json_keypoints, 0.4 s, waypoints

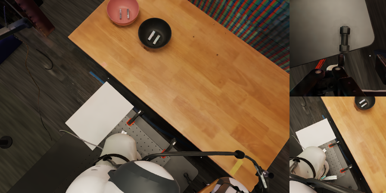R 157 -292 79, 8 29 -96, 97 -23 1, 41. Camera 139 22 1006, 14 14 -98, 71 -71 0
{"arm": {"points": [148.4, -326.7, 193.2, 127.9, -285.4, 78.3, 187.0, -299.5, 78.8]}}

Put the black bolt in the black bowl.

{"arm": {"points": [137.7, -341.0, 191.2, 118.2, -296.8, 77.3, 176.3, -312.6, 77.2]}}
